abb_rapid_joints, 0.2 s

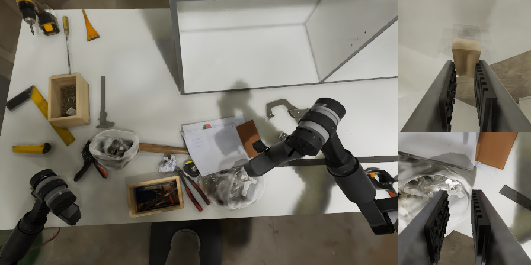R joints -41 67 50 -101 52 121 19, 464 -260 193, 0 0 -100, 51 -86 1, 17. L joints -95 -84 127 -113 -15 141 -11, 300 396 39, -40 25 -88, -54 -84 0, 14. Camera 381 -52 870, 25 -3 -97, -1 -100 3
T_ROB_R: MoveAbsJ [-41.3,67.2,50.1,-100.7,52.2,121.4,18.9], vmax, fine, tool0;
T_ROB_R: g_MoveTo 17.2;
T_ROB_L: MoveAbsJ [-95.4,-83.7,126.9,-113.3,-15.0,141.3,-11.5], vmax, fine, tool0;
T_ROB_L: g_MoveTo 14.4;

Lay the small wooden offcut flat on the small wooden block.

T_ROB_R: g_MoveTo 15.9;
T_ROB_L: MoveAbsJ [-95.9,-84.3,126.3,-114.9,-15.3,143.1,-11.8], vmax, fine, tool0;
T_ROB_L: g_MoveTo 2.6;
